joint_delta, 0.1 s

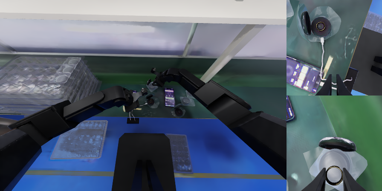R joints -41 21 51 -63 -38 38 46, 622 -61 61, 22 53 -82, 92 -39 0, 23. L joints 27 -36 -59 118 43 -7 -71, 406 57 132, 16 -43 -89, -94 -34 -1, 6. Torso joints 40. Base. Camera 218 26 569, 49 0 -87, 1 -100 1

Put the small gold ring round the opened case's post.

R497493502510504500495496 L500500500500500500500501 B500500500
